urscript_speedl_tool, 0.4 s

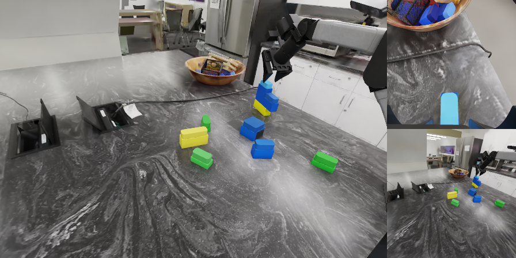R 339 305 813, -15 77 62, 97 0 24, 53. Camera 454, 3 58 82, 100 -5 0

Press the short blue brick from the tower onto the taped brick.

speedl(in_tool([-0.009, -0.001, 0.030, 0.00, 0.00, 0.00]), a=5)
rq_move(71)
